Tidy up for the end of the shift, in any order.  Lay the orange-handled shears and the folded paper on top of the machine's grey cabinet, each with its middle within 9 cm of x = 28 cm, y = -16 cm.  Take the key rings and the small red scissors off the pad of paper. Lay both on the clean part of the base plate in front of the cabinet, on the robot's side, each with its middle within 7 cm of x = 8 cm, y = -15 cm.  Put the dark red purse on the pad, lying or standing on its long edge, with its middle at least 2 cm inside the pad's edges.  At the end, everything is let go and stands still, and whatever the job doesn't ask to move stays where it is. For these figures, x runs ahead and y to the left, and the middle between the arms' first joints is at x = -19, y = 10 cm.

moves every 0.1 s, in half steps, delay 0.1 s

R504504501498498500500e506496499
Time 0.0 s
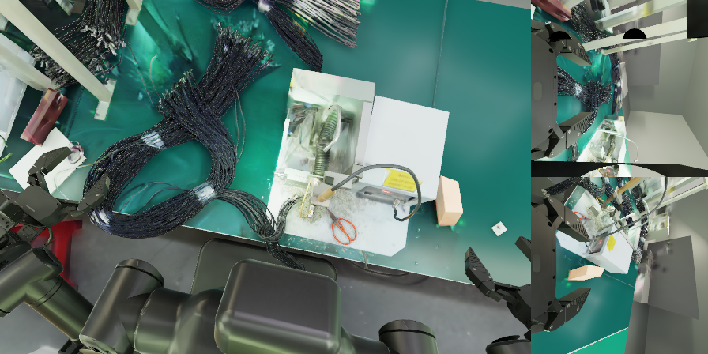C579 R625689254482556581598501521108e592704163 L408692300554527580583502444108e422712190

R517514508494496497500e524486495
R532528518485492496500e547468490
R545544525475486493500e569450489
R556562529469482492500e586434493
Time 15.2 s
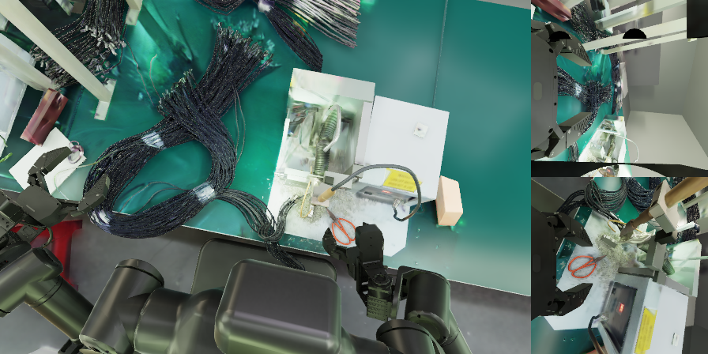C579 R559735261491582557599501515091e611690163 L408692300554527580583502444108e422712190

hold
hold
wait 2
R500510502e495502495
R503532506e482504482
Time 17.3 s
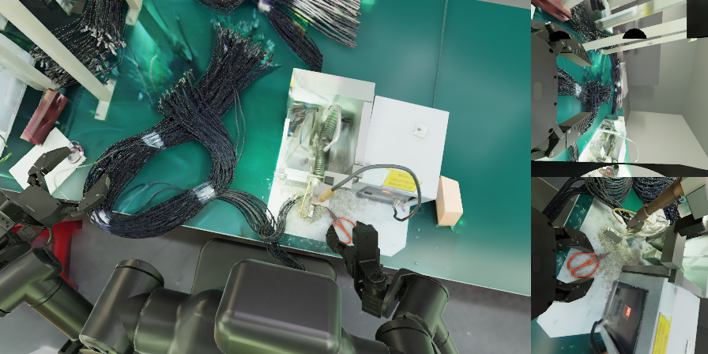C579 R561744262492581558599499515067e607690158 L408692300554527580583502444108e422712190

R500506496498500500488e513492504
R500506496498498500488
R500504496
R500504496
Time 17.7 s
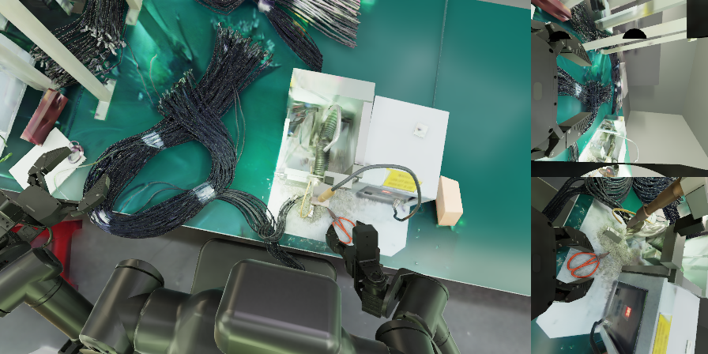C579 R561744262492581558599500515067e608689159 L408692300554527580583502444108e422712190

R500506496
R500504496
R500504496
R501496496495498507490
R503488494492496513490
R509474493491494521490
R511460495491492527490
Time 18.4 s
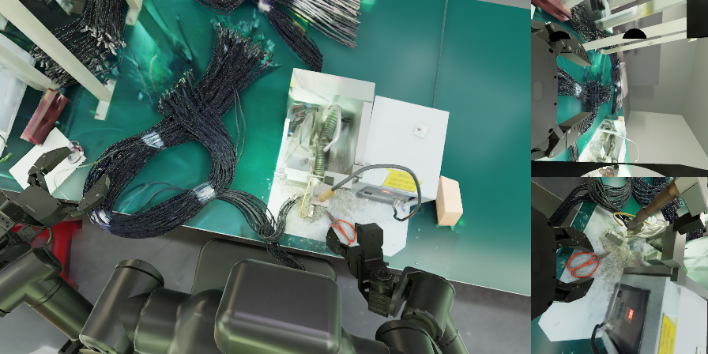C579 R560742260483583553598509518067e609687158 L408692300554527580583502444108e422712190

R525450487500492530490
R532444478508494531490
R556430465513506523490
R574416463516516514490
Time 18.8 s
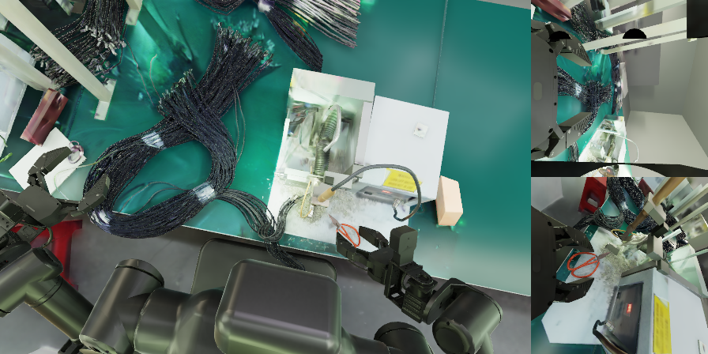C579 R562732256460576551592532525067e606679148 L408692300554527580583502444108e422712190

R587412467513522506490
R589412473510524501490
R588410479508524499490
R586410481504524498490e478438470
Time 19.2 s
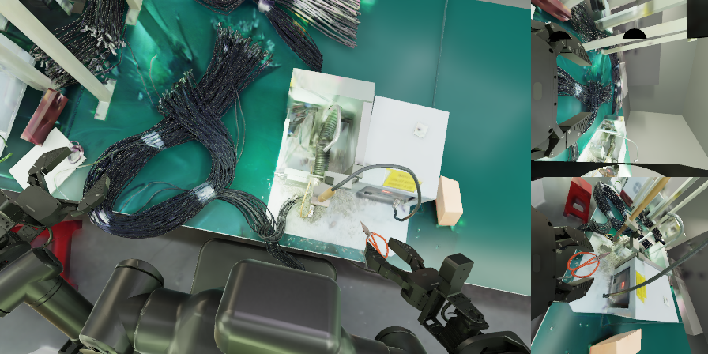C579 R576714250462568562592537515067e590668132 L408692300554527580583502444108e422712190

R589410483501524496490e495432478
R591410485501524494490
R591410485499524494490
R589410487497524494490
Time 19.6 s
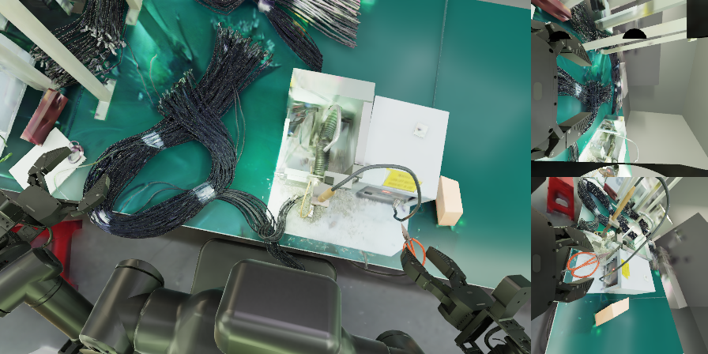C579 R592696246473567568593537500067e588656128 L408692300554527580583502444108e422712190

R556446493499514494490
R522482497e504492501
Re504508501
R499496504
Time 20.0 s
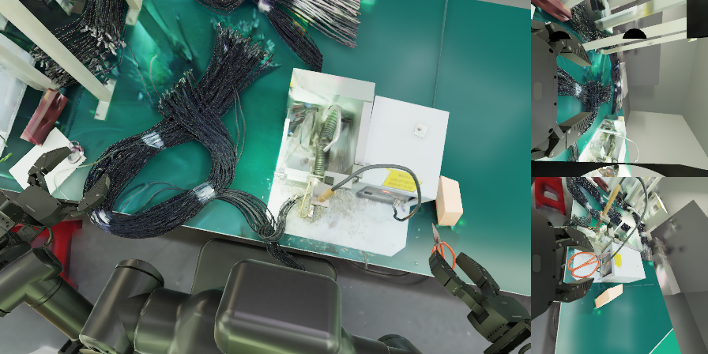C579 R601688244480569570593535492067e588647127 L408692300554527580583502444108e422712190

R499496504
R500496502
hold
R503498506e508496503
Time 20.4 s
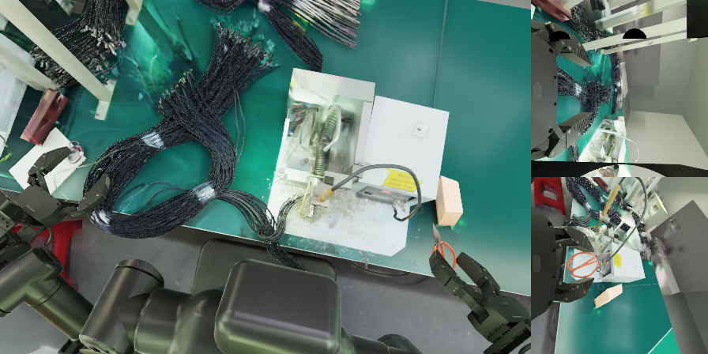C579 R601687245480569570593535492067e589647127 L408692300554527580583502444108e422712190

R512498513500494496490e525490509
R525498525499488492490e547484520
R535498538501484488490e566480530
R539500554500478486490e580476542
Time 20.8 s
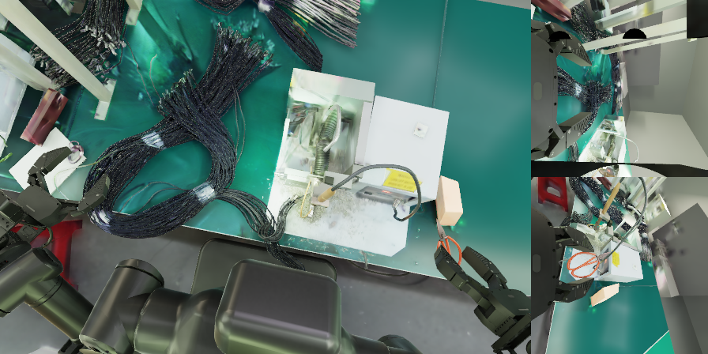C579 R605687248480569569595530498067e595646130 L408692300554527580583502444108e422712190

R538504566500472484490e592474559
R534508580500468484490e598474574
R524514592500464484490e600476588
R510522599500462484490e595480603
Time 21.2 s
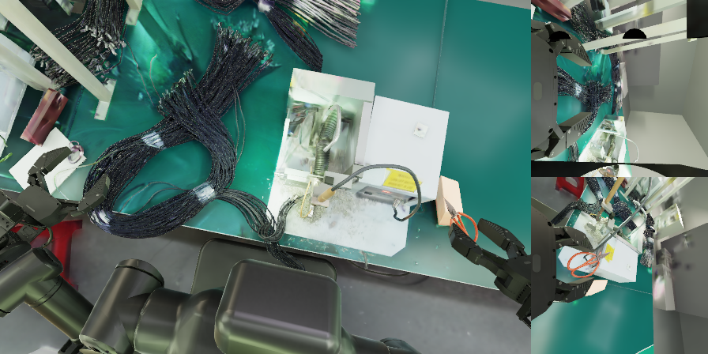C579 R613687263475571566597518517067e613641142 L408692300554527580583502444108e422712190

R497530603498458484490e587488614
R483538603498458484490e578494621
R470546600498458486490e564500623
R459552592497458488490e549508621
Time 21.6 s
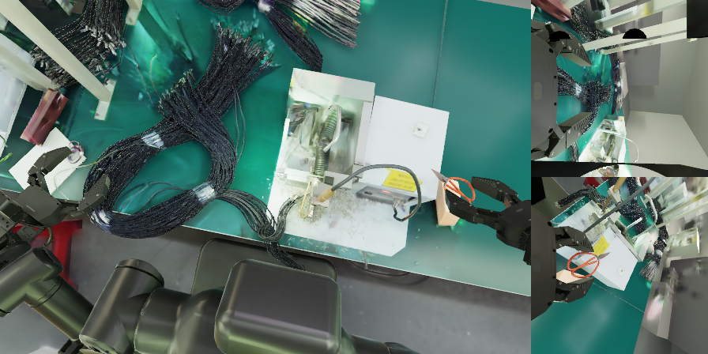C579 R613692284467575557589506545067e629639164 L408692300554527580583502444108e422712190

R454554580497462488490e538512614
R450550567497466490490e525516602
R452546550495472493490e517516585
R462536537497478494490e508512564
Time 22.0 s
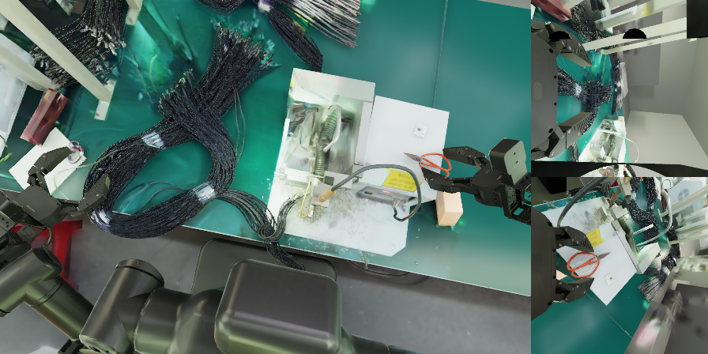C579 R603702301459579545574499567067e637641186 L408692300554527580583502444108e422712190

R476522521498486498490e505508538
R493514507e502504514
R500506500
R500504498
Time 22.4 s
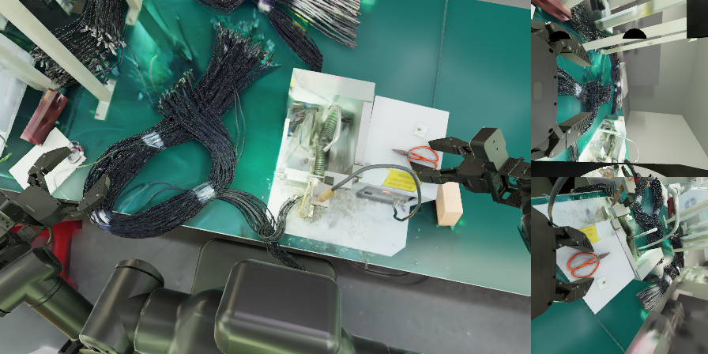C579 R600705304457580542570499572067e637643193 L408692300554527580583502444108e422712190

hold
R500504498
R500504498
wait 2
R500498500500500500524
R500496500500500500524
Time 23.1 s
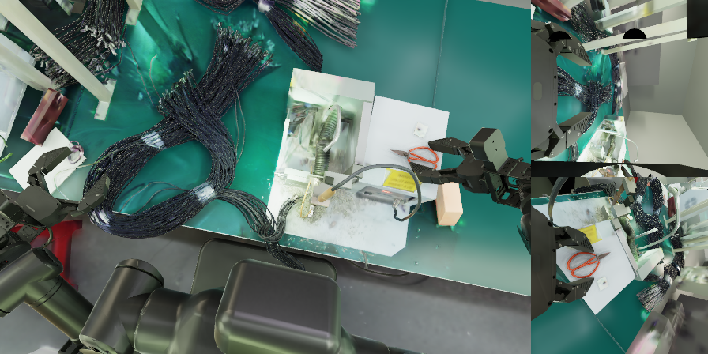C579 R600705303457580542570499572068e637643193 L408692300554527580583502444108e422712190

R500486500500500500520
R500478500500500500509
R510450497
R517430490
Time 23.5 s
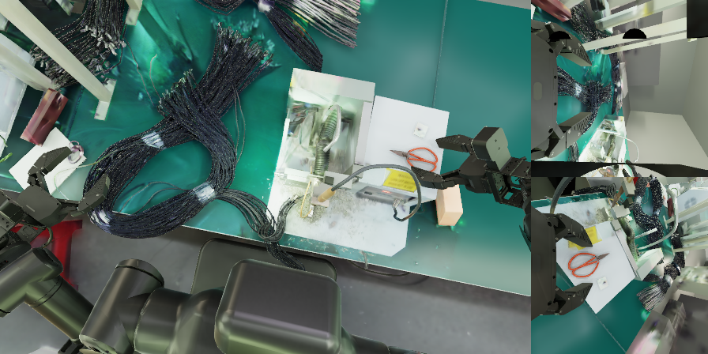C579 R601703303457580541569500572090e637642192 L408692300554527580583502444108e422712190

R538414481
R553410473
R540442485
R518474498
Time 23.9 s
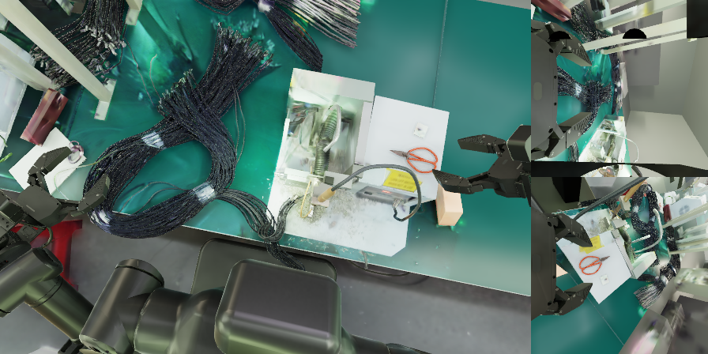C579 R607688298456580541569500572090e637641189 L408692300554527580583502444108e422712190

R502496500
hold
L500500500494500503460
L500500500491500507460
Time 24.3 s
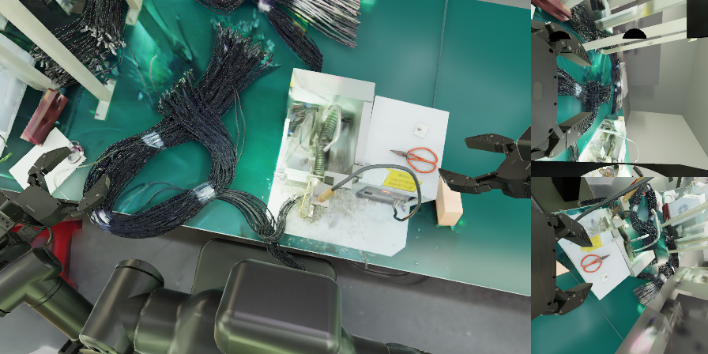C579 R608687298457580542569500572090e637641188 L408692300554527580583501444106e421711190

L500500500484500514464
L498502498478500515479
L500502498476500517494
L498502498476498517500e433452494
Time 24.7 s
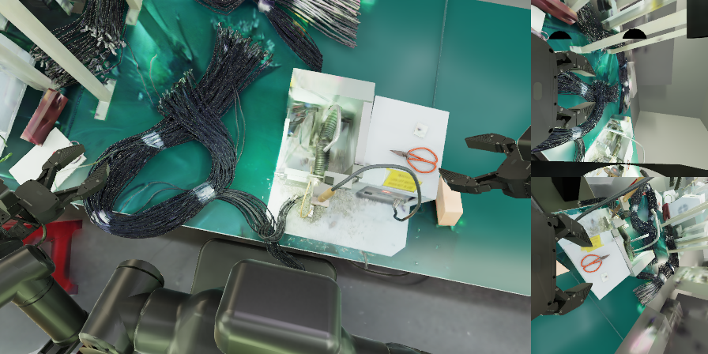C579 R608687298457580542569500572090e637641188 L408692300551541575583501443068e413707190

L500500498485500512500e457468493
L500502498495500507500
hold
hold
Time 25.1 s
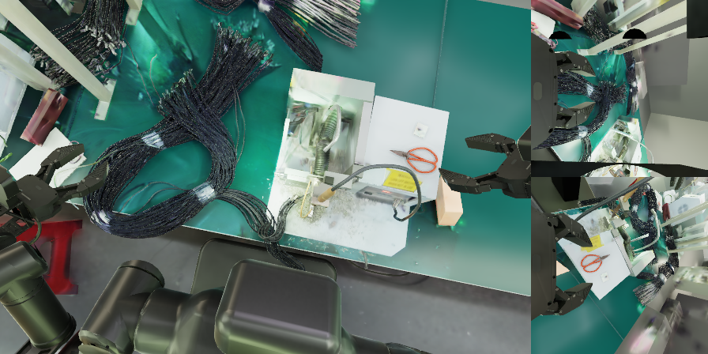C579 R608687298457580542569500572090e637641188 L408692300548551572583502444067e405702189

hold
hold
L489508505e494496503
L459530525493496505500e477488511
L421562548485490512500e455474524
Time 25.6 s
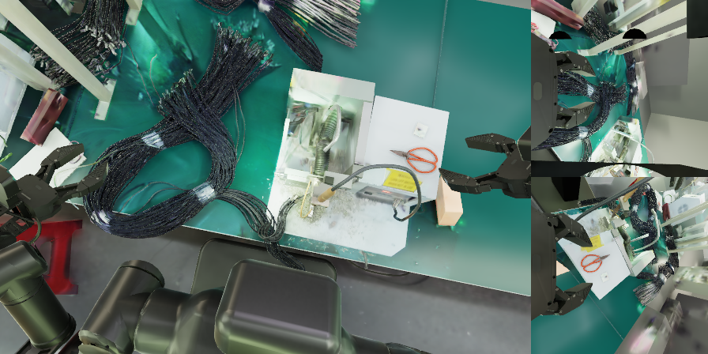C579 R608686298457580542569500572090e637640188 L406694301546552572583502445067e404701190

L399592561480488519500e441464531
L385618561473488526500e438458538
L381628549469490530500e439454544
L387622534469492530500e447456543
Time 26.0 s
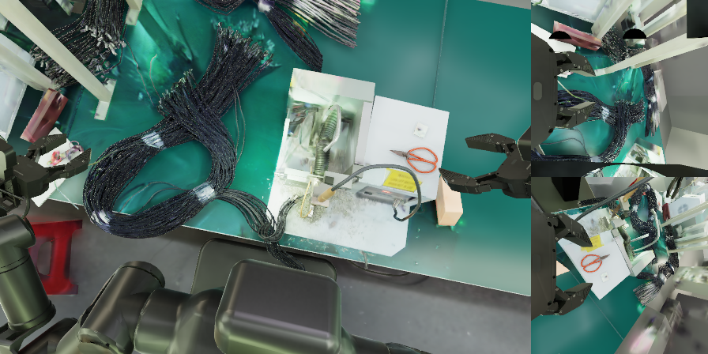C579 R608686298457580542569500572090e637640188 L384713313530568566587509451067e394694196

L405602518475494525500e460462535
L442564507484498516500e475476523
L476530501493500507500e489490509
L496506500
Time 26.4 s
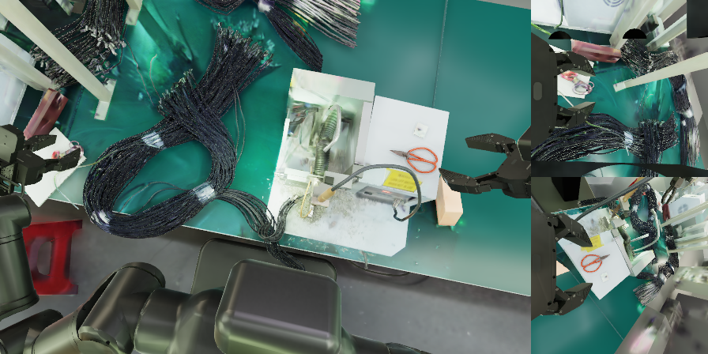C579 R608686298457580542569500572090e637640188 L368730316516581556587515453067e386688202

hold
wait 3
L497500506498498500500e495494505
L492502517496492499500e482478514
L489508526492486499500e469460528
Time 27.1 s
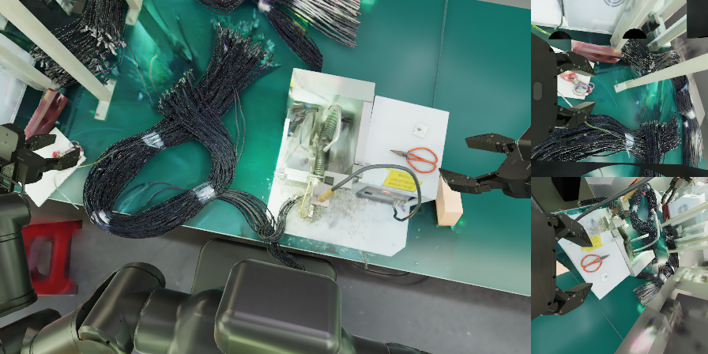C579 R608686298457580542569500572090e637640188 L368730317515581556587515454067e385686203

L485520524482480504500e461444539
L488534516475478507500e458434552
L492544501469480510500e463430561
L492550481464482515500e469434562
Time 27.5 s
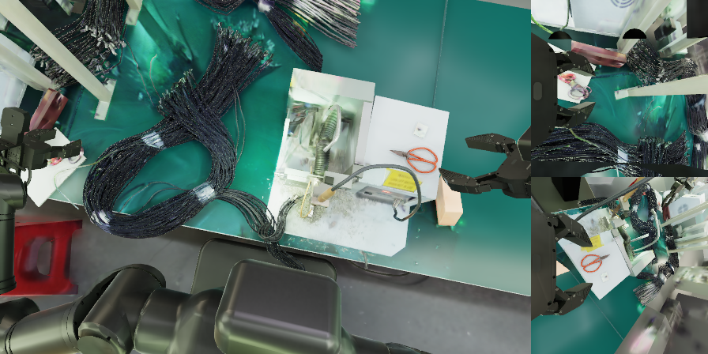C579 R608686298457580542569500572090e637640188 L366734322506588547593512465067e378676212

L494546468464486517500e479442561
L498534464470492516500e488456550
L497522472479496511500e494474531
L499510488491500505500e498490514
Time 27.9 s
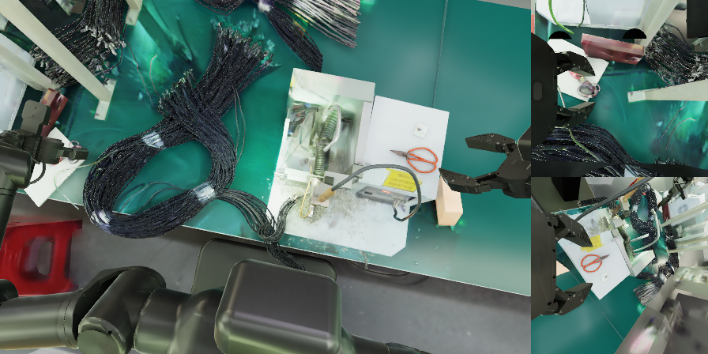C579 R608686298457580542569500572090e637640188 L365742316493596526594515471067e374665222

L498504496
hold
hold
hold
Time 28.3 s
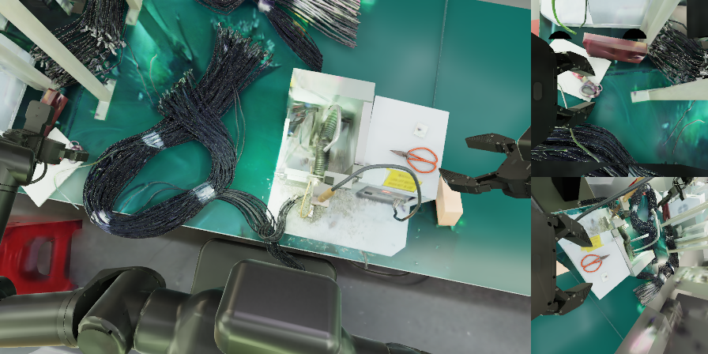C579 R608686298457580542569500572090e637640188 L364743315491597524594516470067e374664223

hold
L500502500500500498487
L500506500500500498487
L500508500500498500489
L500508500500500500495
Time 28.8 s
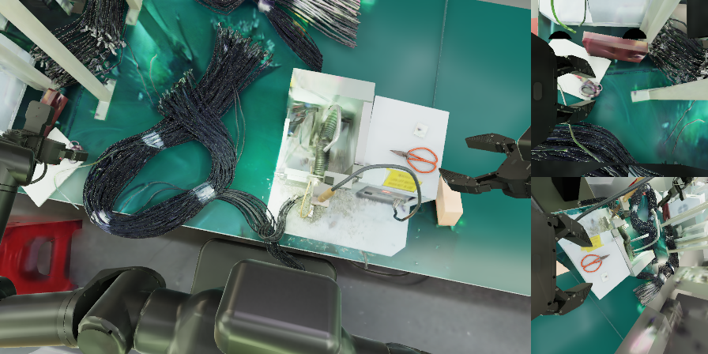C579 R608686298457580542569500572090e637640188 L365744315492597524594515470057e374664223

L500508502
L500508500
L500510500
L500508502e498488502
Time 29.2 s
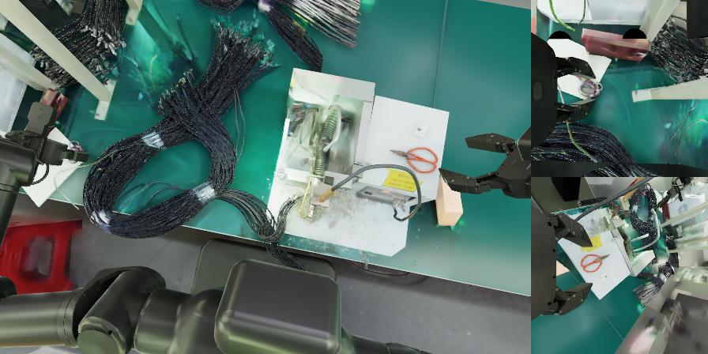C579 R608686298457580542569500572090e637640188 L365745315492597523594515470054e374664223

L500506502e496486502
L498504498
L500500500
hold
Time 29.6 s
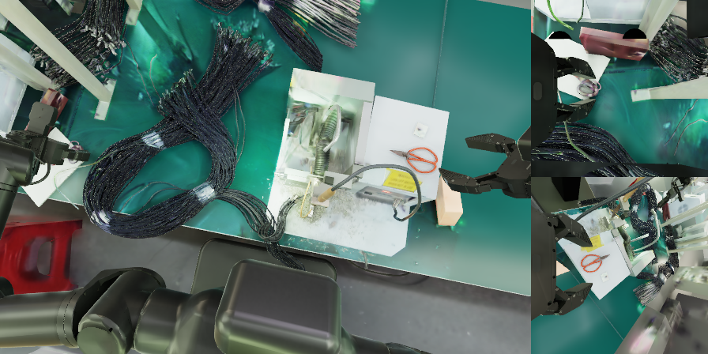C579 R608686298457580542569500572090e637640188 L365746316492597524594515470054e373663224

L500498498
hold
hold
hold
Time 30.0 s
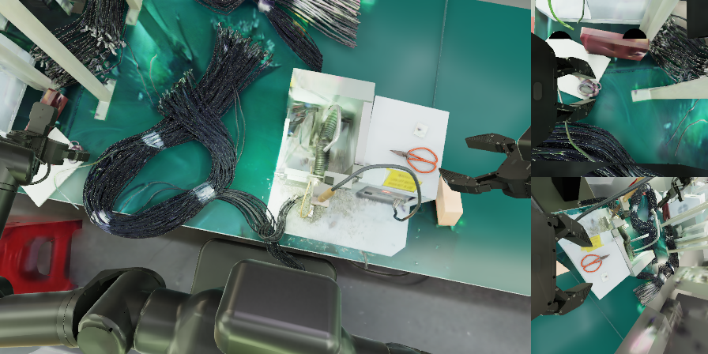C579 R608686298457580542569500572090e637640188 L365746316492597524594515470054e373663224

hold
L502500500500500500467
L504500500500500500467
L502500500500500500475
L500502498500500500482
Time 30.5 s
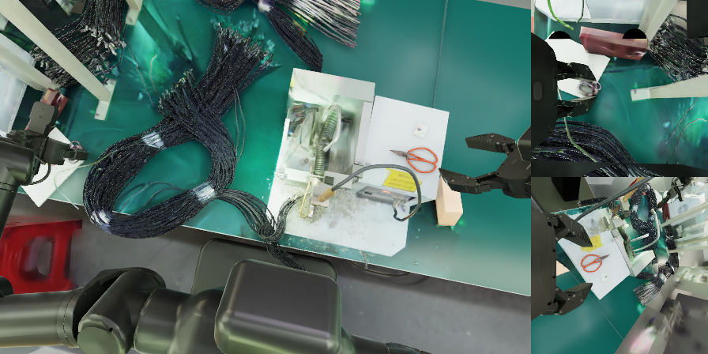C579 R608686298457580542569500572090e637640188 L366746316492597524594515470040e373663224

L500502498500500500482
L498502498500500500482
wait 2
L509486509506498499490
L521470520512498497490
L539440539522500495490
L549420554532500496490
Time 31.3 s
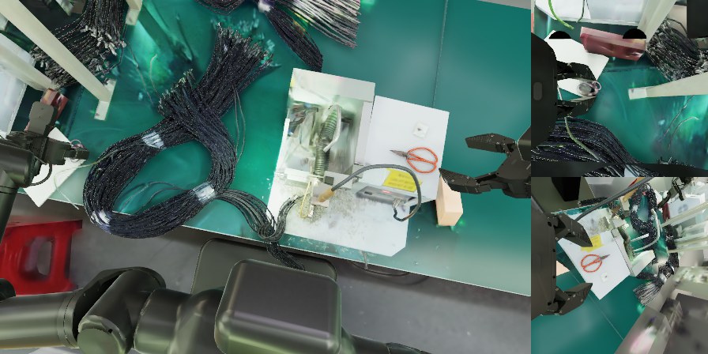C579 R608686298457580542569500572090e637640188 L368742317493596528595515472040e374665222

L551408554538500495490
L551406550540500495490e509528463
L541412535542502497490e511526446
L531420522542504499490
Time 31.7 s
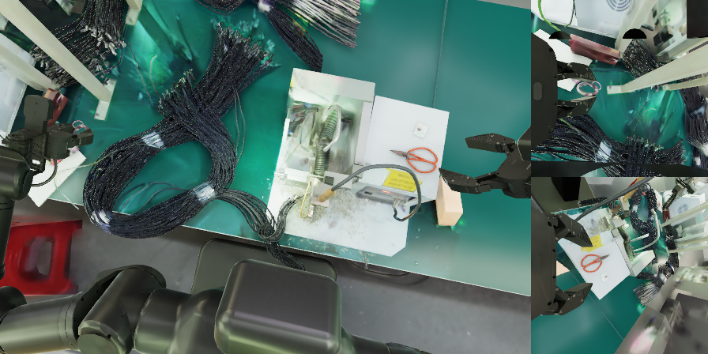C579 R608686298457580542569500572090e637640188 L378726327496586552595519476040e376671214

L522438495538504501490
L522444485538508501490
L526452467536512500490
L529456456536514500490
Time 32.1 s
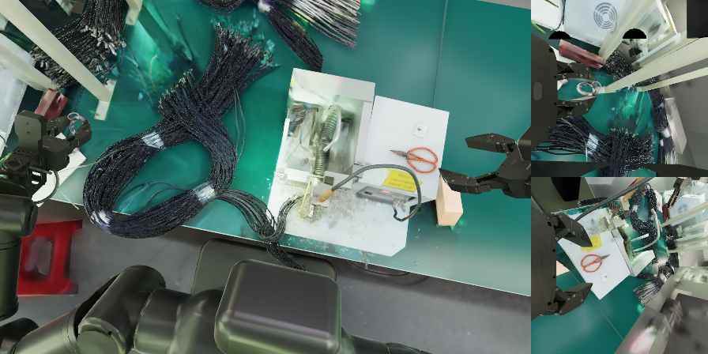C579 R608686298457580542569500572090e637640188 L382713326499568574594525478040e383677197

L538456449536514498490
L548456448534516496490
L565450452533516492490
L571444457533516490490
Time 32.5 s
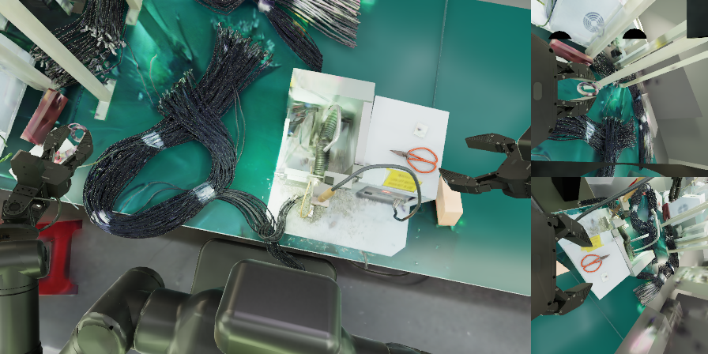C579 R608686298457580542569500572090e637640188 L390703317509546588593529476040e396681176

L584438463533518488490
L589434469531518488490
L594430476531518488490e542498469
L594428480531516486490e529488474
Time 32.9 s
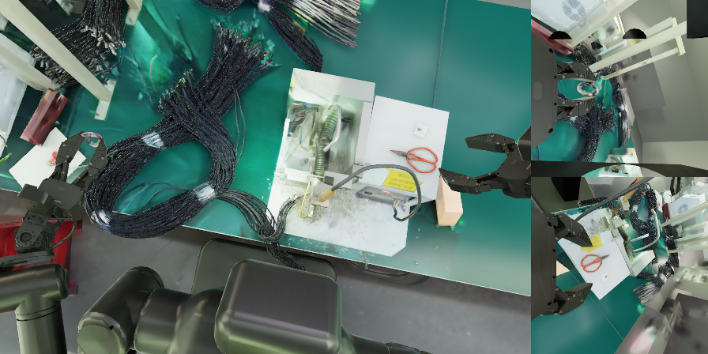C579 R608686298457580542569500572090e637640188 L407690310523524594592528471040e410685166

L595434482527516487490
L597434486525516487490
L560456495515510492490e501492494
L522482499505504495490e490486497
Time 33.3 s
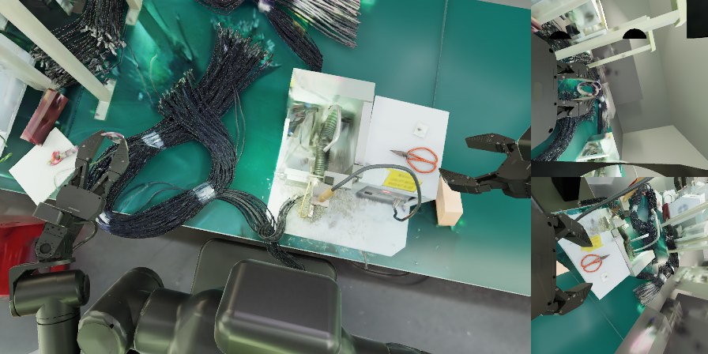C579 R608686298457580542569500572090e637640188 L425677307533504594591525467040e415684163

hold
hold
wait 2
L504500500e498498500
L508502503499502504490e488492501
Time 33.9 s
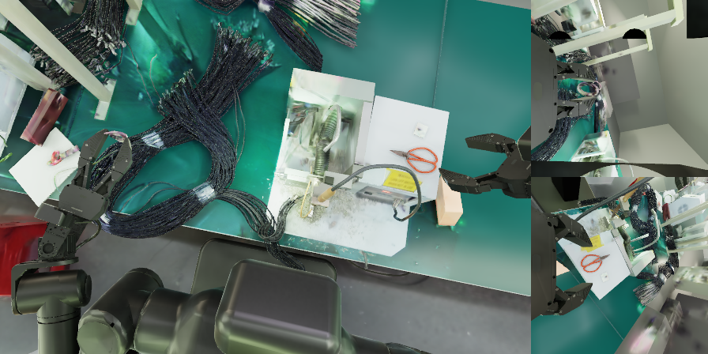C579 R608686298457580542569500572090e637640188 L426676307534503594591524466039e414683163

L517506506497506508490e471484508
L525510509497512510490e455476514
L532514512496516513490e444468521
L540520513494518515490e433460528
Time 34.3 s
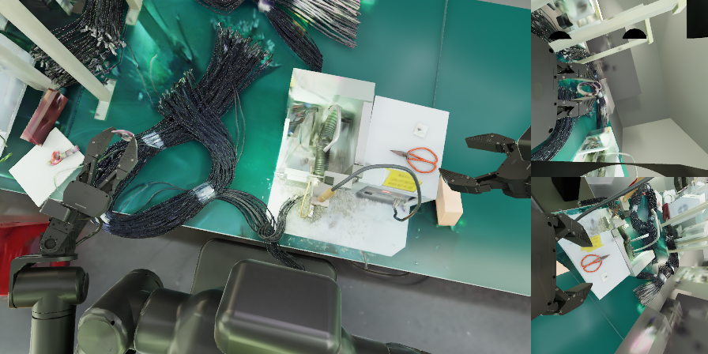C579 R608686298457580542569500572090e637640188 L430677308540506592587528460039e407679165

L552522512494520517490e428452537
L562530510492524517490e423446548
L572536509492528517490e419444562
L581540506492530517490e421442576
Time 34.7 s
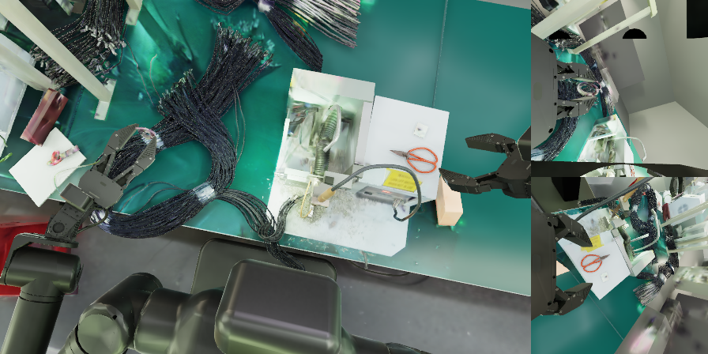C579 R608686298457580542569500572090e637640188 L441682310552516584576535446039e393670174

L591546499492534515490e425442590
L601550489490536513490e432444603
L610556478489538511490e442450614
L619558465491540509490e453458625
